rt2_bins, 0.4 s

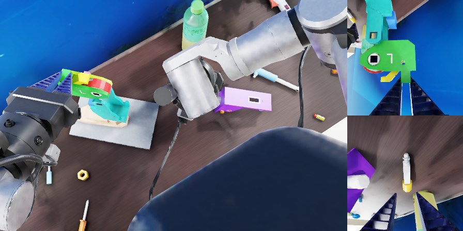R 413 -250 45, 26 -32 -91, 79 62 0, 39. L 467 50 283, 61 -56 -56, 68 73 0, 16. Camera 136 6 878, 25 -15 -96, -52 -85 0

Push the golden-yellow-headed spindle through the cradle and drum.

0 128 128 128 128 128 128 160 128 128 121 128 128 128 255
